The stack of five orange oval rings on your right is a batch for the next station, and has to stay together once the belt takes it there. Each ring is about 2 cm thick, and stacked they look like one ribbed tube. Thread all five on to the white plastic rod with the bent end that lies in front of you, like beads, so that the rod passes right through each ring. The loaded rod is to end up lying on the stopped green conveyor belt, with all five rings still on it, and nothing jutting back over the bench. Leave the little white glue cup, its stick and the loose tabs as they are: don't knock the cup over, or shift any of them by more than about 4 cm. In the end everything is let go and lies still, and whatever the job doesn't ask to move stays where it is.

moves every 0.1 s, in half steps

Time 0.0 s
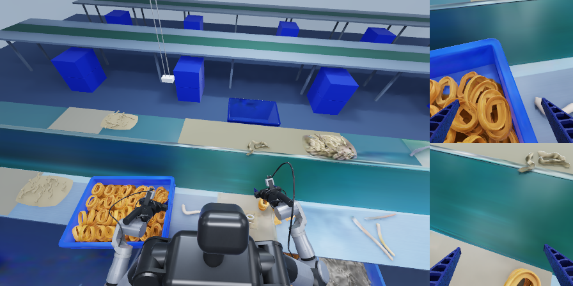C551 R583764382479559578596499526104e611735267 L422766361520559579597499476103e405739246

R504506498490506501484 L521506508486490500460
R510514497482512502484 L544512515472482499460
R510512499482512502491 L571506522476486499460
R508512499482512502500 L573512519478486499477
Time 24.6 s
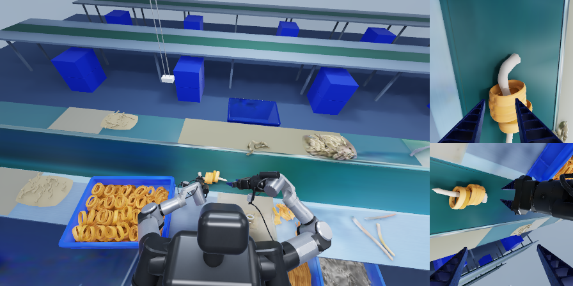C551 R531742376436570532426454452087e617712300 L479794403493576565512436576039e426736322

L500496500
hold
hold
hold
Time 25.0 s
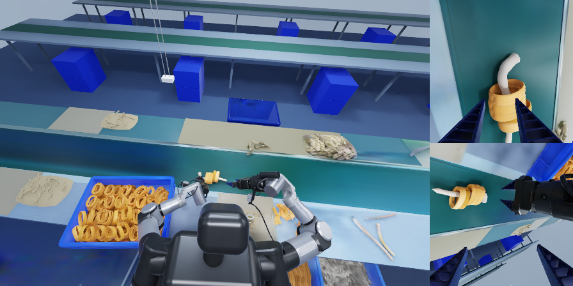C551 R531742376436570532426454452087e617712300 L480794403493576565512436576039e426736322

hold
hold
hold
hold
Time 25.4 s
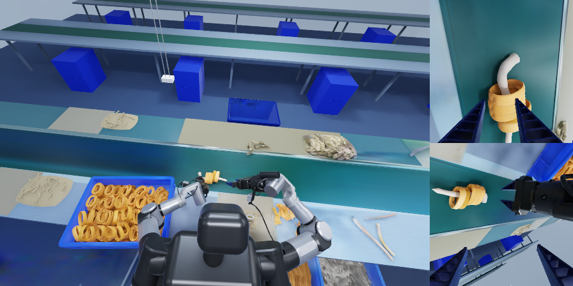C551 R531742376436570532426454452087e617712300 L479794403493575565512436576039e426736322

hold
hold
hold
hold
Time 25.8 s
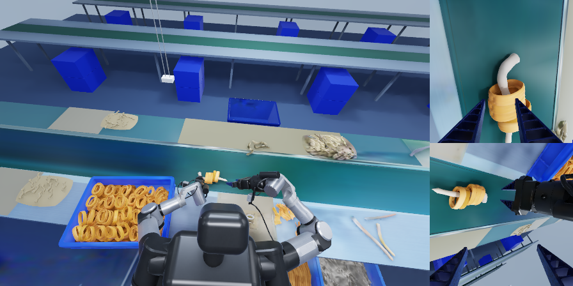C551 R531742376436570532426454452087e617712300 L479794403493575565512436576039e426736322

hold
hold
hold
hold
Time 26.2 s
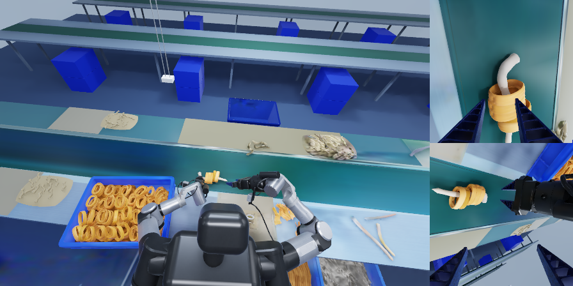C551 R531742376436570532426454452087e617712300 L479794403493575565512436576039e426736322

done
